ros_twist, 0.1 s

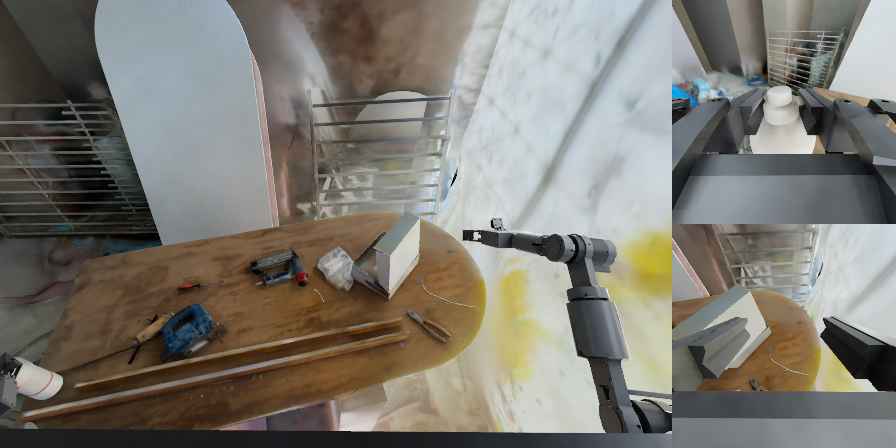R 739 -453 416, 74 -1 -68, 0 -100 1, 74. L 390 984 234, 69 68 -27, 70 -71 0, 35. Base. Camera 105 -1 1113, 70 1 -72, 1 -100 0

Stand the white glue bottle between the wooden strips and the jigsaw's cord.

right_twist: {linear: {x: 0.000, y: 0.000, z: 0.000}, angular: {x: 0.00, y: 0.00, z: 0.00}}
right_gripper: {position: 0.074}
left_twist: {linear: {x: 0.005, y: 0.003, z: -0.018}, angular: {x: 0.03, y: -0.02, z: -0.01}}
left_gripper: {position: 0.000}
cmd_vel: {linear: {x: 0.000, y: 0.000}, angular: {z: 0.00}}
